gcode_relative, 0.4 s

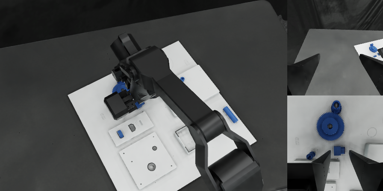R 487 -103 37, 17 5 -99, 30 -96 0, 39. L 354 252 291, 78 -1 -63, -1 -100 0, 86. Camera 156 -34 759, 43 -11 -90, -26 -97 -1

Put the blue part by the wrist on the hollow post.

T1 G91 G1 X0.3 Y0.5 Z-12.3 A0.0 B-0.1 C0.1 S39.4
T2 G91 G1 X0.0 Y0.0 Z0.0 A0.0 B0.0 C0.0 S86.0
